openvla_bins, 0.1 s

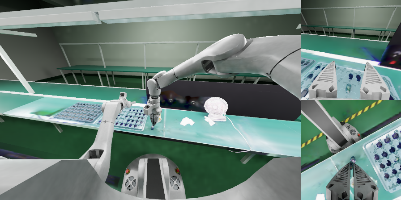R 30 188 699, 1 86 50, -76 -32 56, 11. L -219 26 877, -1 -4 100, 100 -2 1, 119. Base. Camera 570, 0 -87 -50

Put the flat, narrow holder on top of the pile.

126 128 128 128 128 128 0 128 128 128 128 128 128 253 128 128 128
